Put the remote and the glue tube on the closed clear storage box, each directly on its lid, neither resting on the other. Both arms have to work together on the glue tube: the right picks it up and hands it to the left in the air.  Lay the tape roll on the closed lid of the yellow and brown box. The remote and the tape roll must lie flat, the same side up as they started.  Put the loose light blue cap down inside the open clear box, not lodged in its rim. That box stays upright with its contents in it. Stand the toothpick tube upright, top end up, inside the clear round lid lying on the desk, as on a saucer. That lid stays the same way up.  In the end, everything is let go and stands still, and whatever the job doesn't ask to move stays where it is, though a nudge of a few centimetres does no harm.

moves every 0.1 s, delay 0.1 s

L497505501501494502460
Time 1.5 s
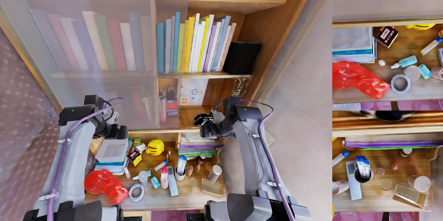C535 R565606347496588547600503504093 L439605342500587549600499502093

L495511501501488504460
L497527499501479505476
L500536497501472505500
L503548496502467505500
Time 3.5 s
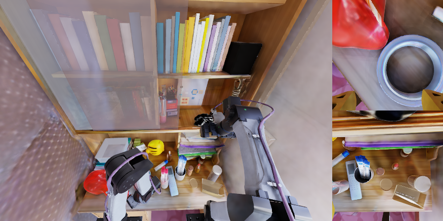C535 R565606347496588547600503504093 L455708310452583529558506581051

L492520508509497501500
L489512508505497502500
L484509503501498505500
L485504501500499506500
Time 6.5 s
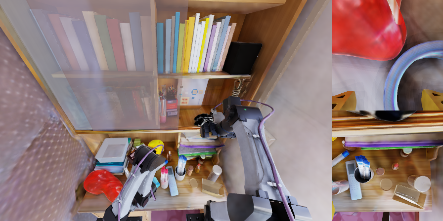C535 R565606347496588547600503504093 L448719311448580530554504584051

L502506510505500497500
L502506510505500497500
L503506511505500496500
L504506512505501496500
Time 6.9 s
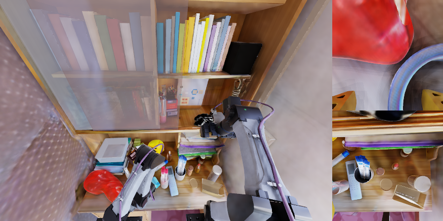C535 R565606347496588547600503504093 L447722311447580529554505584051

L503506510504500497500
L501506506503500498500
L502504505502500497500
L503503504502501497500
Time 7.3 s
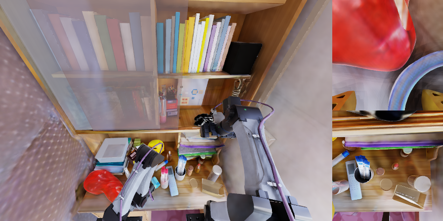C535 R565606347496588547600503504093 L446723312447579530553504585051

L505503504501501497500
L506503504502501496500
L506502504502501496500
L506502504502501496500
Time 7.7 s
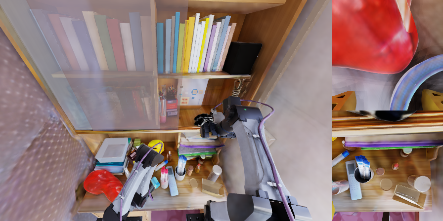C535 R565606347496588547600503504093 L445723312447579530553504584051

L505502503501500496500
L504502501501500497500
L502501500
hold
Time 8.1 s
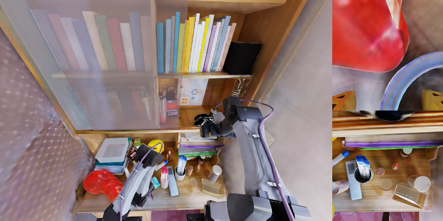C535 R565606347496588547600503504093 L447723313449580532554501584051

hold
hold
L499500498
hold
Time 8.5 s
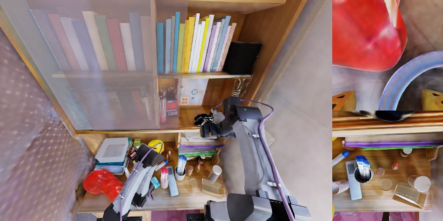C535 R565606347496588547600503504093 L447723313450580532554501584051

hold
hold
L499500499500500501460
L499500499500500501460
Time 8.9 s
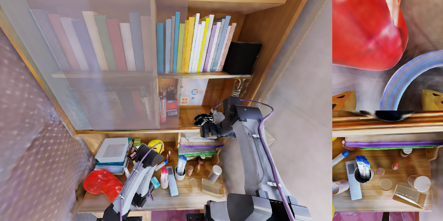C535 R565606347496588547600503504093 L447723313450580532554500584032

L499500499499500501469
L500500499499500501482
L499500499499500501482
L499500499499500501482
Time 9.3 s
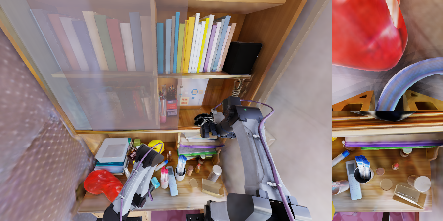C535 R565606347496588547600503504093 L447723313450580532554500584019

L498494492497500502490
L496488485495499503490
L496482481495499503490
L499478481496499502490
L501477485
L501478488499498500490
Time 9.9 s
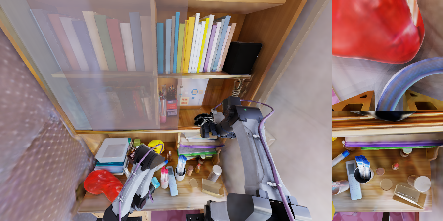C535 R565606347496588547600503504093 L447718308448580528555506584019

L498477487498498502490
L495475485497499503490
L491472485497500505490
L487469485498500507490
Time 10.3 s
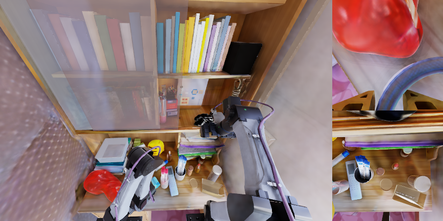C535 R565606347496588547600503504093 L447711306447580527555507583019

L482465487499499510490
L479461491501499512490
L476458504506496513490
L474457514510494514490
